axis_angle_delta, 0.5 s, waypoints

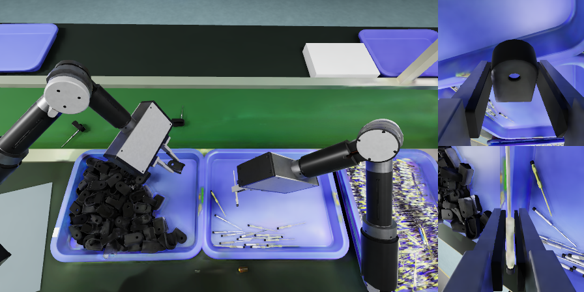R 390 -148 145, 0 61 -79, 7 -79 -61, 5. L 466 25 121, -16 -41 -90, 94 -35 -1, 26. Camera 253 -92 630, 47 -2 -88, -1 -100 2

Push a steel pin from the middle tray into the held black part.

right position: 2.1 3.6 1.9; rotation: 0.50 -0.69 0.53 41.9; gripper: 0.0
left position: 0.5 0.1 0.3; rotation: -0.02 -0.05 1.00 2.4; gripper: 0.0
